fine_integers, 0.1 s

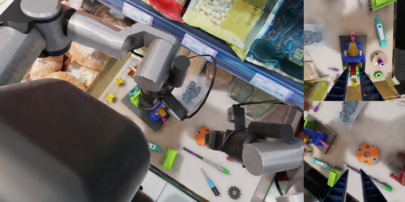R 326 -200 122, 11 39 -92, 43 -85 -31, 24. L 331 20 147, -1 -1 -100, -98 17 1, 20. Camera 112 -112 886, 28 18 -94, 54 -84 0
32585,-20014,12209,-26998,-5881,-2678,2398,33123,1994,14691,20112,-23962,64,2038

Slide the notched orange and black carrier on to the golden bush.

34563,-19528,8407,-28537,-8383,-1377,2713,33094,2229,17908,20112,-24021,21,1931
